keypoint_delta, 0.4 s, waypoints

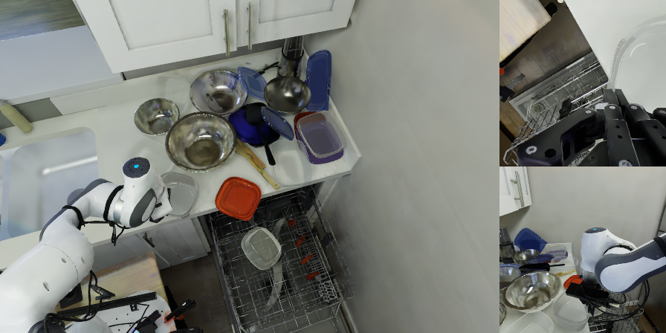R -287 1084 382, 0 100 -1, 25 1 97, 3. Camera 1187, 1 89 46, 100 -1 0

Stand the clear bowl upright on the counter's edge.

R501523502501500505500499496
